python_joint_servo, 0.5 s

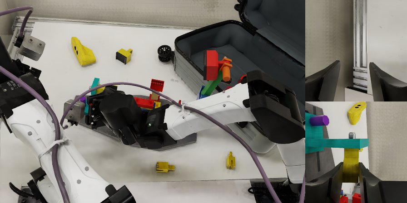R joints 77 127 85 18 43 -57, 256 207 123, 82 50 -29, 38 -9 92, 24. L joints 36 37 43 -42 10 44, 188 439 200, 74 33 -58, 1 -87 -49, 47. Camera -252 190 710, 63 -15 -76, -8 -99 13
right.servo_j([1.346, 2.221, 1.486, 0.314, 0.756, -0.991])
right.gripper.move(0.024)
left.servo_j([0.629, 0.653, 0.751, -0.733, 0.167, 0.771])
left.gripper.move(0.047)

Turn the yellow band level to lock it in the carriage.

right.servo_j([1.384, 2.360, 1.367, 0.902, 0.913, -1.449])
right.gripper.move(0.000)
left.gripper.move(0.048)
